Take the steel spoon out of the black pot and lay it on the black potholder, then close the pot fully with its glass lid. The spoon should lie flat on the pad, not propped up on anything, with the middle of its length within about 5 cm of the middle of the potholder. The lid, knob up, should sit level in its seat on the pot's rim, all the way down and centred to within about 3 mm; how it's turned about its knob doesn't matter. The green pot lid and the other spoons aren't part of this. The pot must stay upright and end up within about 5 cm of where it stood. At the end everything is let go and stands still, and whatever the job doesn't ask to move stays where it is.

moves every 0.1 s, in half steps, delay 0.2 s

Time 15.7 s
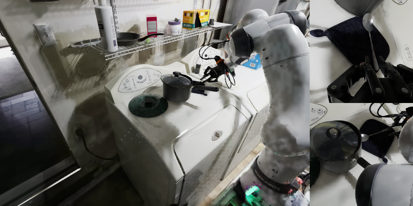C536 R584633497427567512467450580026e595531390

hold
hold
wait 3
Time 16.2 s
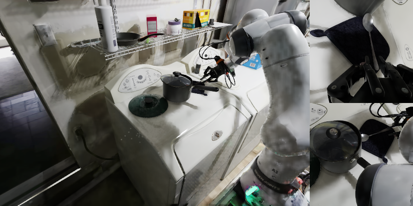C536 R585633496427567511466450580026e595531390

R516476500
R530450496
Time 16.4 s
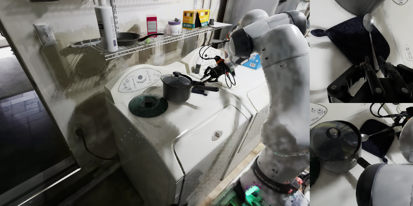C536 R585633496427567511466450580026e595532390

R527418491499500494509
R518392482499500488509
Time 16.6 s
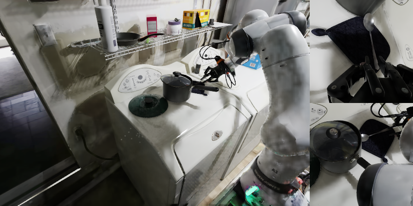C536 R586632497427568510465450579026e596531390

R480372470495500478515
R445362458494498468508
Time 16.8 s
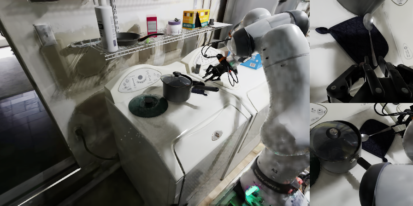C536 R590627497429570509463451579035e597529389

R417362450493496463514
R405368445495496458508
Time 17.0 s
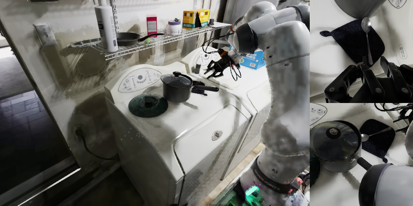C536 R588617495434574507458456579043e595525384

R404382441497498456515
R406394437497498456509
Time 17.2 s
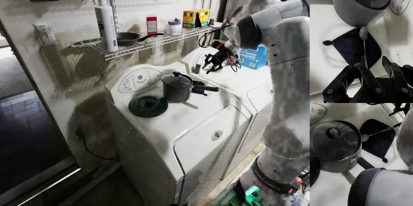C536 R581607492442582502450463578051e592519379

R414418436498500464515
R420436439498500470508
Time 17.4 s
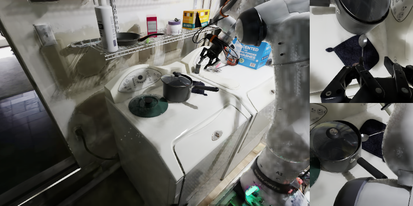C536 R574598489453588499444471578061e589514373

R428452442499500474506
R430466442499500476506
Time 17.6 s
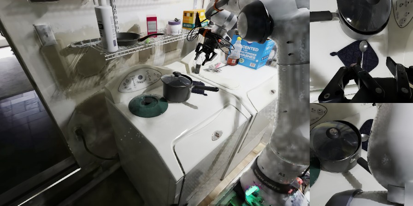C536 R567591485462593497440478577069e587511368

R426474439499500478506
R420478437500500482505
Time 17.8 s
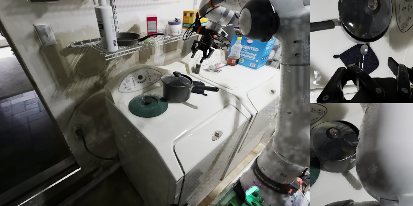C536 R563588482470595496438483577070e586510364

R415486432500498482507
R415492430498498484507
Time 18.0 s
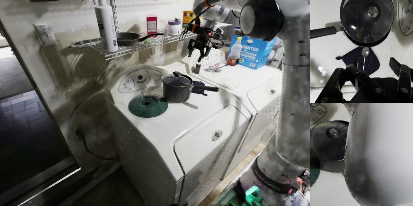C536 R557586478477597496437488577075e584509362

R419498429498498486505
R438500441499498492500
